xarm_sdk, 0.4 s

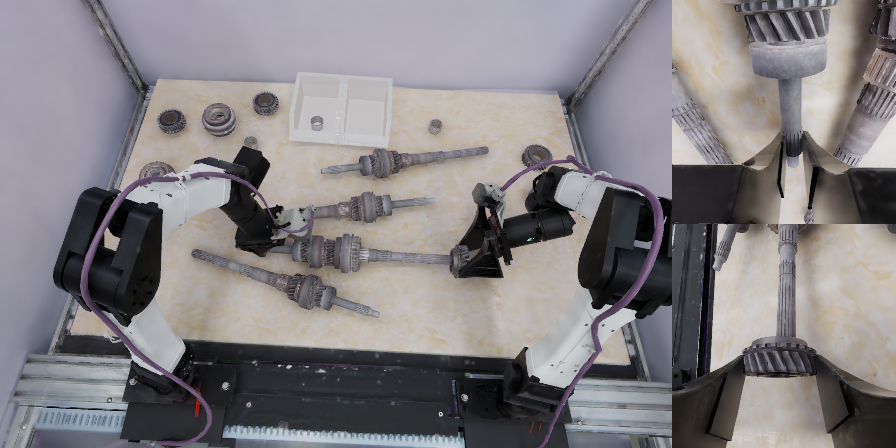R 250 -224 76, -12 90 -41, 91 -8 -42, 67. L 277 183 26, -10 -37 -92, -99 7 8, 17. Camera -81 16 840, 46 2 -89, 4 -100 0
right.set_servo_cartesian([250.3, -223.8, 76.0, -134.7, -53.9, 46.0])
right.set_gripper_position(628)
left.set_servo_cartesian([277.4, 182.7, 25.8, 174.9, -22.3, -92.2])
left.set_gripper_position(160)

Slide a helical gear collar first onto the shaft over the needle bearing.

right.set_servo_cartesian([255.0, -212.0, 72.0, -134.6, -53.4, 46.2])
right.set_gripper_position(466)
left.set_servo_cartesian([277.4, 182.8, 25.8, 174.9, -22.3, -92.2])
left.set_gripper_position(0)
